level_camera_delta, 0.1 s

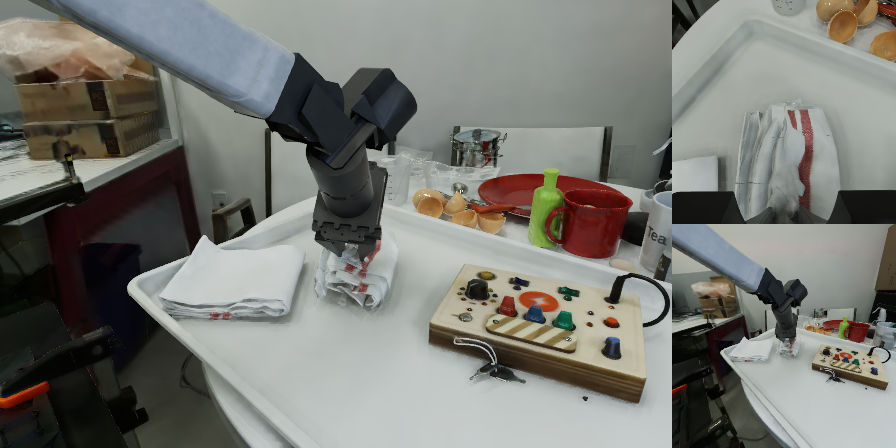R 6 266 518, 11 70 70, 97 8 -24, 21. Camera 324, -2 39 92, 100 5 0

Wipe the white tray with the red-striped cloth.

R513497575500514494479
